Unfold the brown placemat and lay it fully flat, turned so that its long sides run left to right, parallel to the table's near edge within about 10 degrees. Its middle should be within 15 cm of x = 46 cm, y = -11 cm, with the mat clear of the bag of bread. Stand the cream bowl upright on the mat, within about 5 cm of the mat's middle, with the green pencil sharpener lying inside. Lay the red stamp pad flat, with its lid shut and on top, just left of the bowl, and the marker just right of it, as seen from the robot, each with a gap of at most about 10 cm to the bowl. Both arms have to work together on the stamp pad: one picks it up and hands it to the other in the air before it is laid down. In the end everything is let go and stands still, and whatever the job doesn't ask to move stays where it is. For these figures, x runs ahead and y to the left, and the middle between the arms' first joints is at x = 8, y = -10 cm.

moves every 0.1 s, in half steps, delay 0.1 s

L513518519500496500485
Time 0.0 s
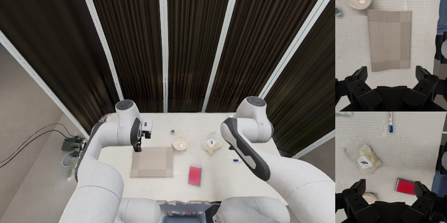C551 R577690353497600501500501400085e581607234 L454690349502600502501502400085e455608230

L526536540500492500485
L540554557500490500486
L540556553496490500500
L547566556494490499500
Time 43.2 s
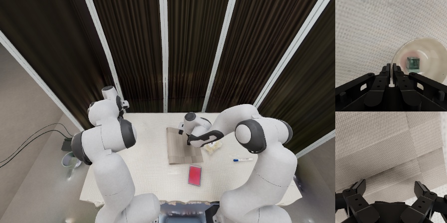C551 R536763397512599509532488594085e585622327 L405732410506599487542486410004e439618316

R466514498493502506500
R472514499493502506500
R477514498493504506500
R478514499493504506500
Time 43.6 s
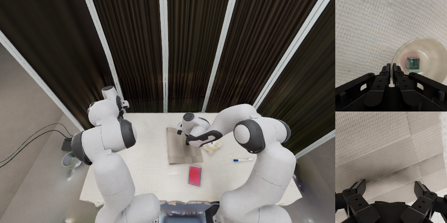C551 R534763397512599509532488594085e584623327 L405732410506599487542486410004e439618316

R478514499493504506500
R480512500493502506500
R487510501496500505500
R493506501
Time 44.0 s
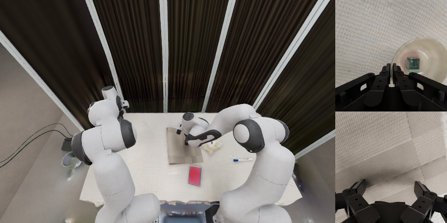C551 R532764397510599506534490593085e584624328 L405732410506599487542486410004e439618316

hold
hold
hold
hold
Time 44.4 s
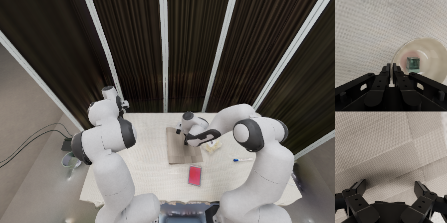C551 R531764397510599506534491594085e584625329 L405732410506599487542486410004e439618316

hold
hold
R510496498
R520488500
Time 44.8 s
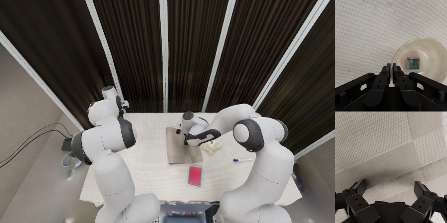C551 R531764397509599506534491594085e584625329 L405732410506599487542486410004e439618316

R537488501
R556490503
R560492503
R557496499
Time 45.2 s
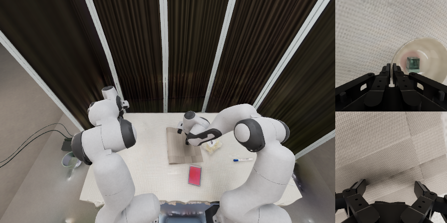C551 R534765398509599505533492594085e585625329 L405732410506599487542486410004e439618316

R545502496
R536508492
R535508491
R536508494
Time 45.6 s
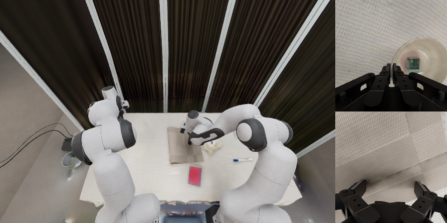C551 R538765399508600504534493594085e587625329 L405732410506599487542486410004e439618316

R537506497
R536502498
R534500498
R533498499
